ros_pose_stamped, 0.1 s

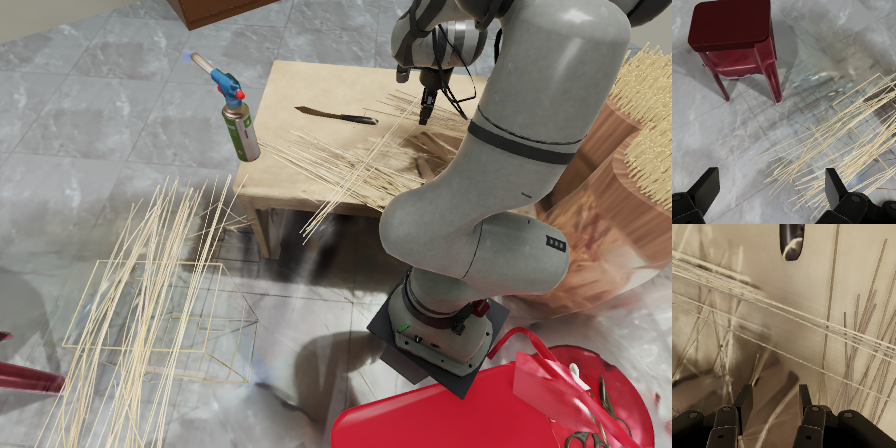R 281 -765 494, 0 0 -100, 39 -92 0, 43. L 347 368 801, 48 0 -88, 0 -100 0, 88. Camera 5 -2 1219, 31 -40 -86, -79 -61 0
right_pose: {position: {x: 0.2807, y: -0.7646, z: 0.4945}, orientation: {x: -0.980, y: -0.201, z: -0.003, w: 0.000}}
right_gripper: {position: 0.0427}
left_pose: {position: {x: 0.3471, y: 0.3682, z: 0.8008}, orientation: {x: 0.968, y: -0.001, z: 0.249, w: 0.000}}
left_gripper: {position: 0.0880}

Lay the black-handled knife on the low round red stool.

right_pose: {position: {x: 0.2900, y: -0.7659, z: 0.4955}, orientation: {x: -0.978, y: -0.209, z: -0.001, w: 0.001}}
right_gripper: {position: 0.0435}
